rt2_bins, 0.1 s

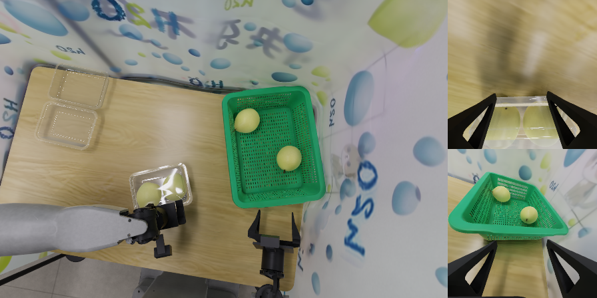R 364 -252 107, 93 -2 -36, 10 -95 29, 89. L 310 69 46, -1 -1 -100, -35 94 -1, 90. Camera 428 -91 842, 14 2 -99, 15 -99 0

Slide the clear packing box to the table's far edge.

0 128 128 128 128 128 128 2 137 132 128 128 127 128 0
